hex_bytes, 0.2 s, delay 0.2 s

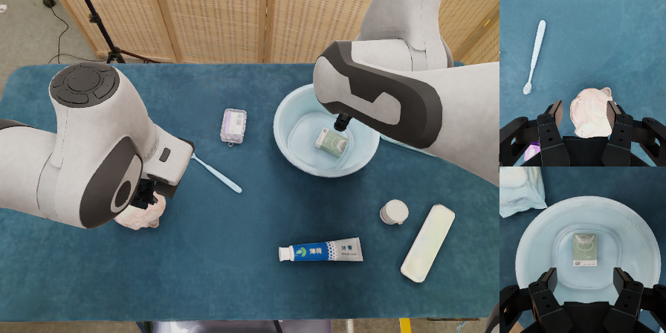R 216 644 382, 0 100 0, -49 0 -87, 67. L -180 617 207, -2 100 -1, -33 -1 -94, 53. Camera 807, 0 93 37, 100 0 0

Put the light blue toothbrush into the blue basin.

80780280180080080036C8716F08DB8047FF8BC7C7
